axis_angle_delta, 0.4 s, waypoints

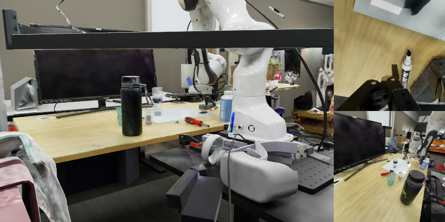R 518 -342 48, 19 -48 -86, 93 36 1, 41. Camera -585 776 286, 80 -58 -18, -59 -81 0

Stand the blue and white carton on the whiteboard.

position: -11.6 8.6 11.3; rotation: 0.82 0.28 -0.50 13.2; gripper: 8.5
